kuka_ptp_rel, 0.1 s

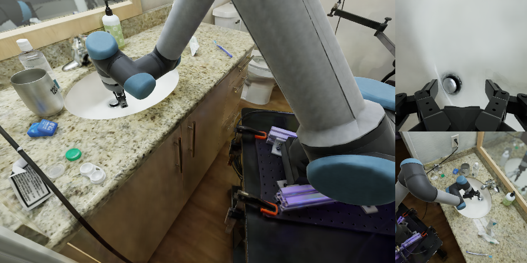R joints -205 -44 101 -170 -106 116, 668 -233 -89, 23 -41 -88, -53 71 -46, 71. Camera 297 349 372, 7 -69 -72, -99 -13 4

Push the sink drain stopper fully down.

PTP_REL {A1 -0.01, A2 0.61, A3 -0.93, A4 0.28, A5 0.01, A6 -0.01}
GRIP(30.1)
